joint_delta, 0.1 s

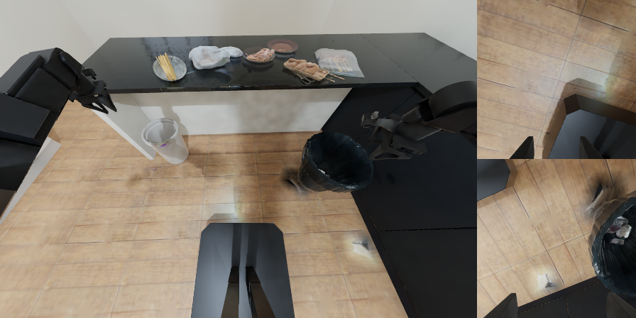R joints -28 69 30 -102 -73 47 89, 446 -386 139, 6 4 -100, 93 -37 4, 57. L joints 58 -47 -39 48 58 10 -89, 644 530 122, 8 0 -100, 34 -94 3, 28. Torso joints 20. Base. Camera 218 25 478, 50 0 -87, 0 -100 0

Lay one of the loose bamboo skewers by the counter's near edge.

R382553630505463528499498 L592498384393566472500496 B500500500
